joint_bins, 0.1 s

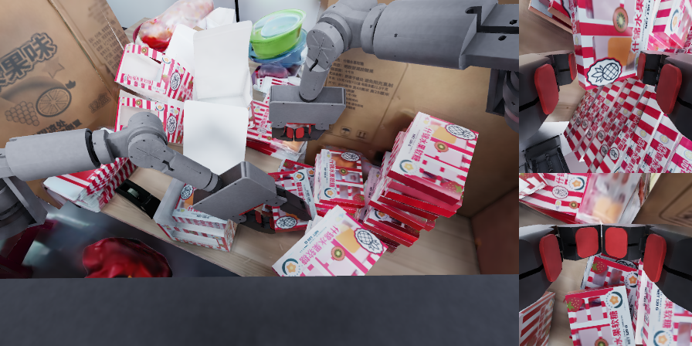R joints 0 105 142 28 -74 56 50, 721 -115 182, 40 -3 -92, -8 -100 -1, 1. L joints 16 78 3 -81 91 -45 112, 447 -78 118, 5 -63 -78, 2 -78 63, 106. Torso joints 582. Base. Head 0 54. Camera 137 0 801, 58 1 -82, -1 -100 -1

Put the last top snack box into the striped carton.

128 128 128 128 128 128 128 0 128 129 128 129 128 128 128 255 128 128 128 128 128 128
